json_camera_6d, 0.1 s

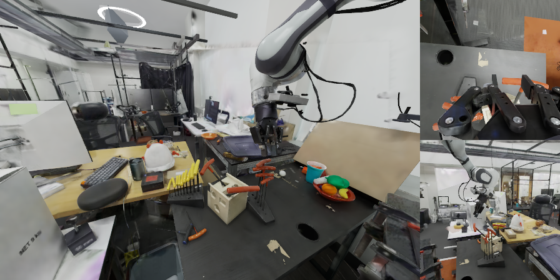R 205 44 454, 6 99 -9, -90 2 -44, 40. Camera 564, 1 -94 -35
{"arm": {"position": [0.205, 0.044, 0.454], "rotation": [0.432, -0.106, -0.896, -0.900, 0.016, -0.436], "gripper": 0.040}}

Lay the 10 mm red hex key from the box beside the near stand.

{"arm": {"position": [0.170, 0.065, 0.469], "rotation": [0.389, -0.178, -0.904, -0.919, -0.010, -0.394], "gripper": 0.040}}
